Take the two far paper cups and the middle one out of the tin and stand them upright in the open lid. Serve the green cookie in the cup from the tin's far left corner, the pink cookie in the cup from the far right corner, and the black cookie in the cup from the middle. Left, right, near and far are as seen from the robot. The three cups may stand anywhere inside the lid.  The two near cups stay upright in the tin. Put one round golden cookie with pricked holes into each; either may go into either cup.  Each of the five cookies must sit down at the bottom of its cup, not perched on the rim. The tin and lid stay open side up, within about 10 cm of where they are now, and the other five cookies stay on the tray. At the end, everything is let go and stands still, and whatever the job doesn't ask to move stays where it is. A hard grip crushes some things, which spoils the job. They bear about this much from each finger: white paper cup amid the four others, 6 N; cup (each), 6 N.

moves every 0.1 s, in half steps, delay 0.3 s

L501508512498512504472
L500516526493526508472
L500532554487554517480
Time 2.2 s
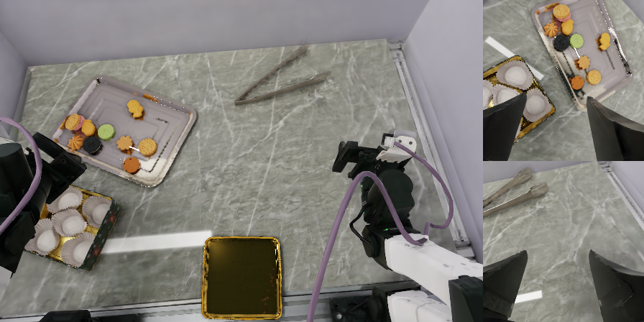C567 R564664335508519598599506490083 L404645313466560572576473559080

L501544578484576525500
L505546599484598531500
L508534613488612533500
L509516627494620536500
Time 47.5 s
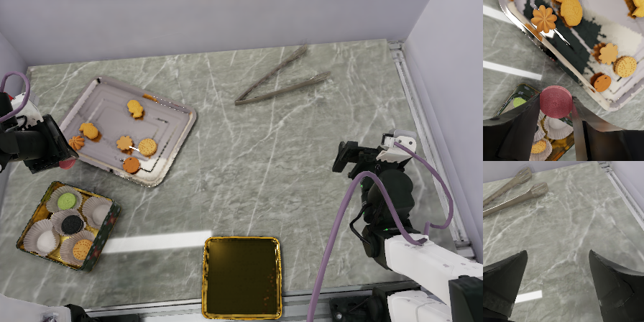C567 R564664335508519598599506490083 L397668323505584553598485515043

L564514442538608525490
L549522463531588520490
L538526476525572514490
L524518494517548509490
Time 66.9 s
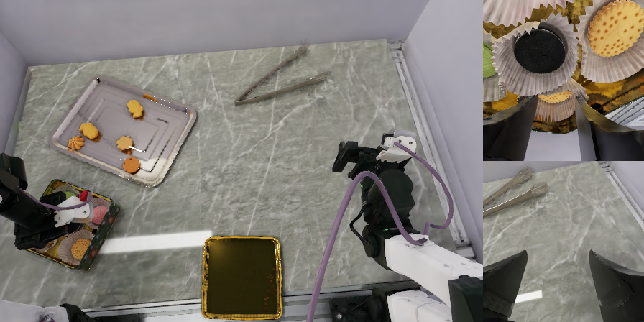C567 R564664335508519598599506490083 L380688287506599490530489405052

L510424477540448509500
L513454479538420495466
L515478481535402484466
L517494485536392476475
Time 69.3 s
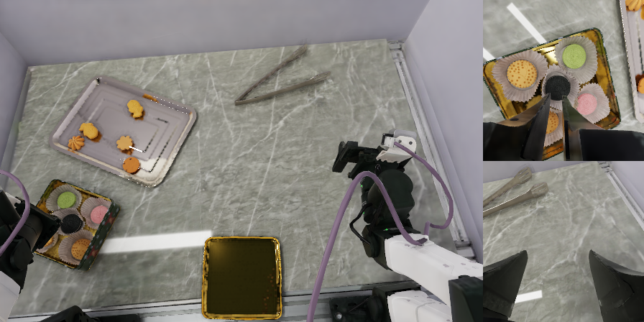C567 R564664335508519598599506490083 L388674294461575553563480575019

L491500487498492504500
L495504490496494504500
L498504494
L500504494
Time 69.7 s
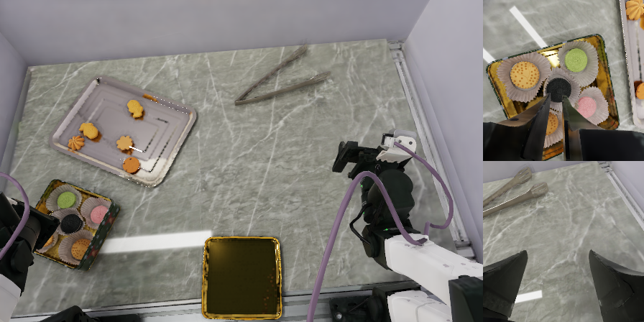C567 R564664335508519598599506490083 L386673293456574552559480578019

L502504496
L502504496
L502504498
hold
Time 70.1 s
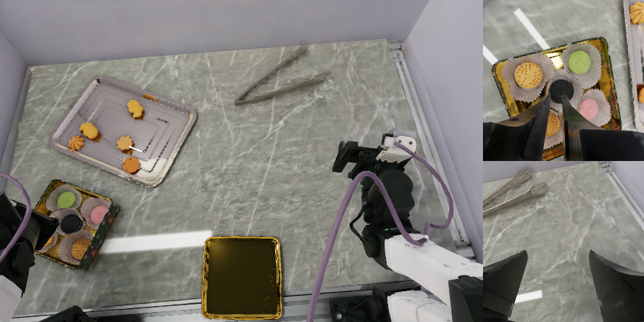C567 R564664335508519598599506490083 L386673292454573550558482579019

hold
hold
L502514502494502496500
L504526504488504493500
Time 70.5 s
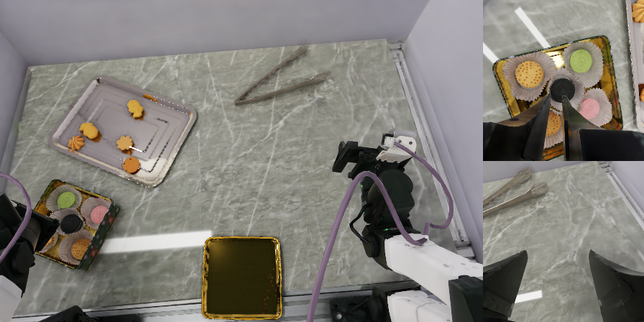C567 R564664335508519598599506490083 L386674292454574550558482580019

L506534502483504491500
L506534504483504491500
L503520508488504493500
L503508510494504496500
L501500512498504498500
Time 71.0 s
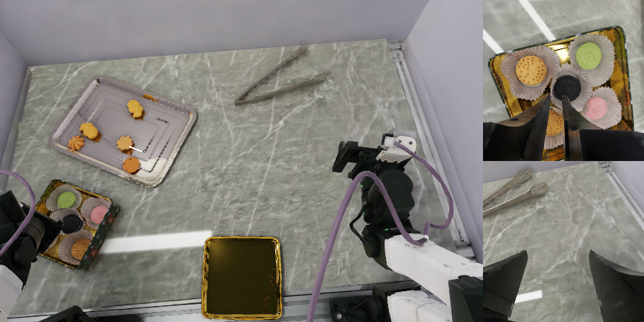C567 R564664335508519598599506490083 L387681290458582540557489581019

L501496514500504498500
L501500512498504498500
L501502512498504496500
L499502514498504496500
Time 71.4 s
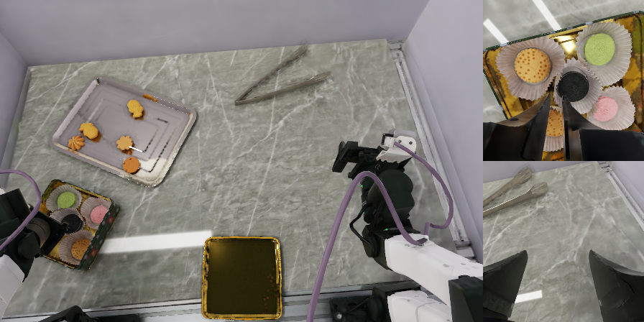C567 R564664335508519598599506490083 L388684289460584537557491582019

L499502516496502496500
L497502518496502496500
L497500522498502498500
L497496520
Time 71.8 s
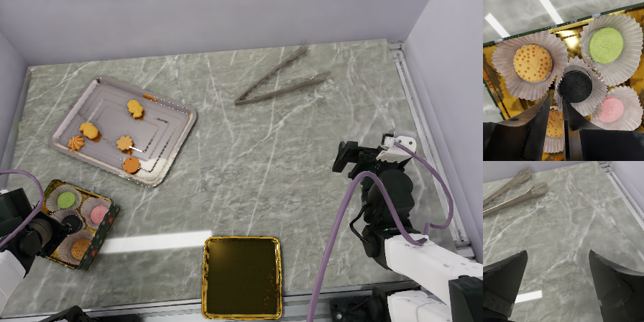C567 R564664335508519598599506490083 L388688288462587532557494582019

L497494516
L499494514
L499494514
L499494514
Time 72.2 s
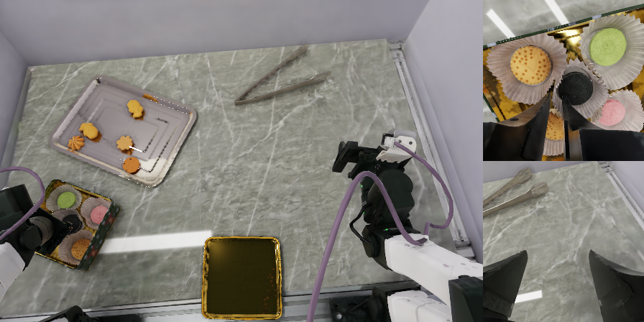C567 R564664335508519598599506490083 L388688289463587531557495582019

L499494512
L499494512
L499494510
L499496508
L500496506
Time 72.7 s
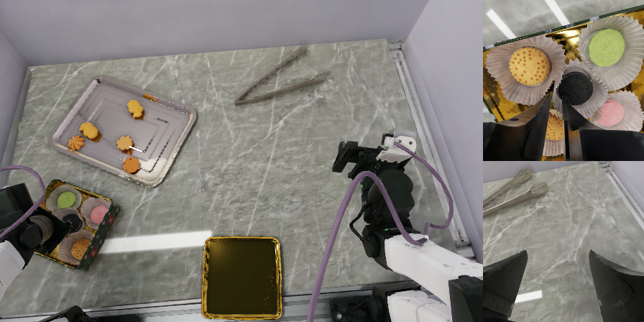C567 R564664335508519598599506490083 L388688289463588531558495582019

L500496506
L500496506
L498496506
L498496506
L498496504
L498496504
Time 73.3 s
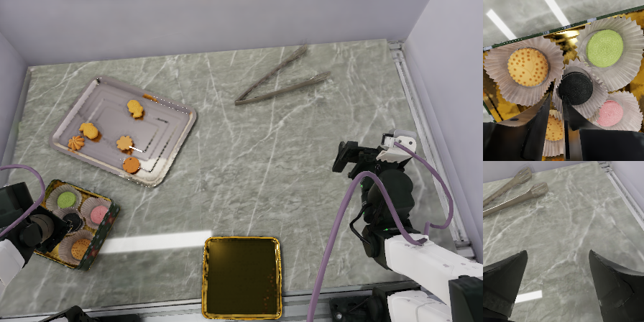C567 R564664335508519598599506490083 L388688290463588531558495581019

L496496502
L496496502
hold
hold
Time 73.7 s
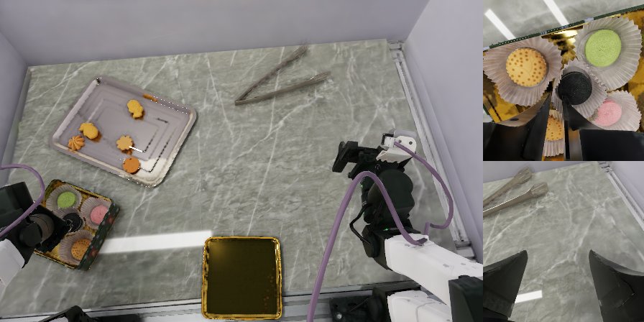C567 R564664335508519598599506490083 L388687290464588532558494581019

hold
L500498500500500500488
L500498500500500500488
L500498500500502500492
hold
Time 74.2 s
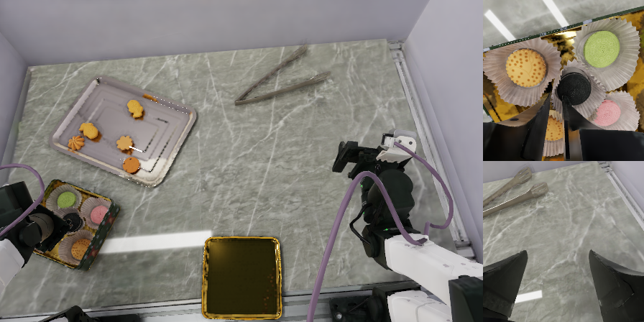C567 R564664335508519598599506490083 L388687291464587532558494581010

hold
hold
L502488496508500503500
L505474492516500507500
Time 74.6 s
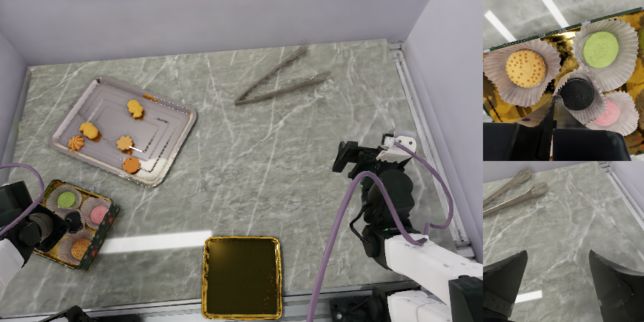C567 R564664335508519598599506490083 L388687291464587532559494581004

L505450490514500507500
L507442484506500502500
L510434477490500495500
L511418481482500493500
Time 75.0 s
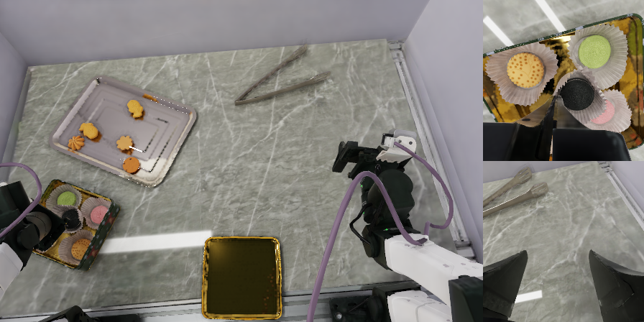C567 R564664335508519598599506490083 L387681293461582541559489580004

L535400484482508493500
L562400478481516491500
L613436464481532491500
L646466452483542491500
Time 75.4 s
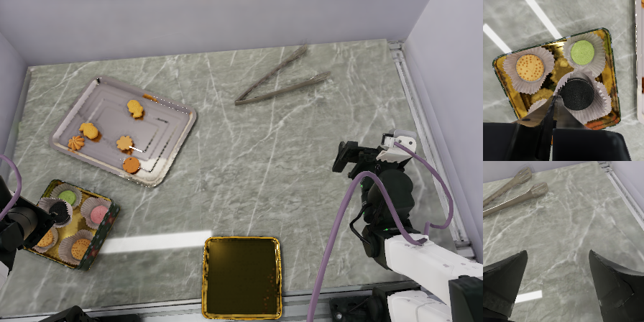C567 R564664335508519598599506490083 L389664294462582542561489578004

L670500445484548493500
L672514447488548495500
L665520457492544499500
L657524462494540502500
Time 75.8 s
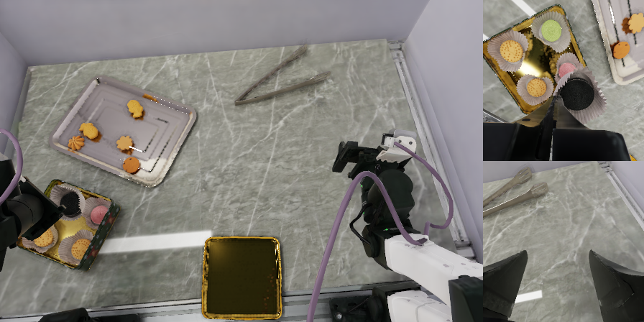C567 R564664335508519598599506490083 L413655292479584550582488556004

L652524468496538502500
L652522476500538504500
L655512486504538502500
L664502499510540497500
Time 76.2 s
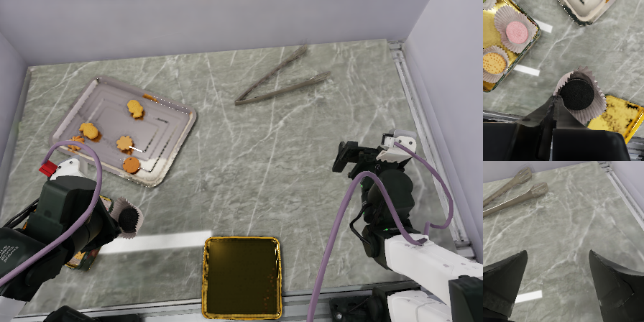C567 R564664335508519598599506490083 L439656286496585552595487529004

L670496505514542495500
L674498506515544493500
L676508504515550493500
L674518504515554493500
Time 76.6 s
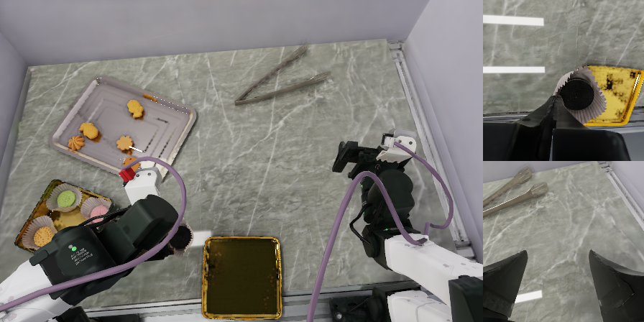C567 R564664335508519598599506490083 L465659282510586550599488501004

L650546502514556495500
L628566501512558495500
L592568502510550495500
L566564502508542495500
